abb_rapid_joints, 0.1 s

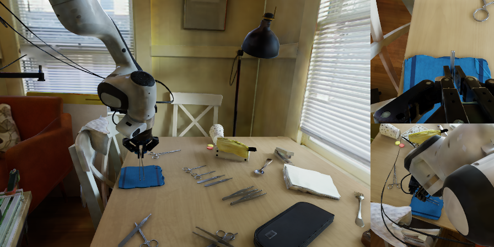R joints 24 18 -1 -137 70 156 62, 471 232 72, 9 45 -89, 98 -21 -1, 7. Camera 252 -579 432, 43 86 -27, 90 -44 3
MoveAbsJ [24.1,18.2,-0.9,-137.0,69.9,155.9,61.6], vmax, fine, tool0;
g_MoveTo 7.3;

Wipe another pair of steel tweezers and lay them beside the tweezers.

MoveAbsJ [22.8,19.1,0.0,-136.0,71.0,156.1,60.5], vmax, fine, tool0;
g_MoveTo 0.0;
